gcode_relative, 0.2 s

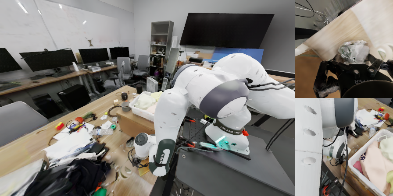R 397 315 19, -2 -1 -100, 57 82 -2, 100. Camera 272 515 789, 39 -72 -58, -87 -49 2

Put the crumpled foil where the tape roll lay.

G91 G1 X0.0 Y0.0 Z0.0 A0.0 B0.0 C0.0 S101.2
